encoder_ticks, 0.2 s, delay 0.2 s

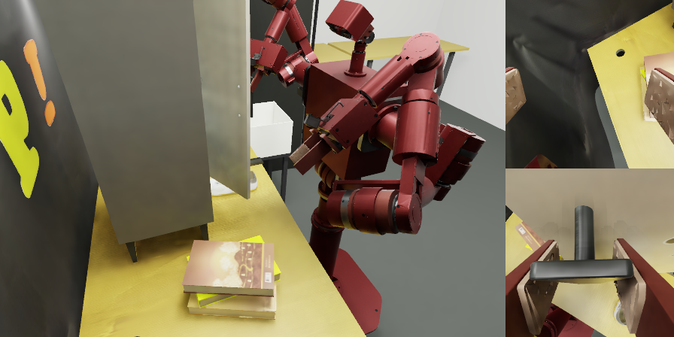R joints 63 76 -8 -99 118 69 61, 315 -112 559, 57 28 -77, 43 -90 0, 30. L joints -21 68 -56 -117 -80 139 -47, 386 379 590, 76 0 -65, -33 -86 -38, 74. Camera 641 813 912, -29 -77 -56, -94 35 0
2768,2910,1957,916,3385,2833,2747,30,1810,2822,1413,714,1136,3630,1514,74

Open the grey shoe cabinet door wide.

2756,2597,2061,712,3506,2852,2480,0,1810,2822,1413,714,1136,3630,1514,74
